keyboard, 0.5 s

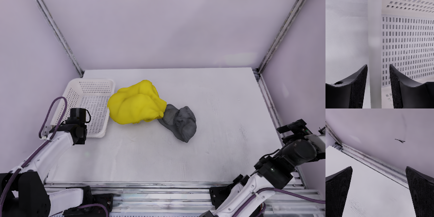R 490 591 274, 80 4 60, 57 25 -78, 88. L -414 751 353, -60 74 31, 3 -37 93, 35. Camera 829, -2 83 55, 100 3 0

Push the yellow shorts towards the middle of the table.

L> a1 z11
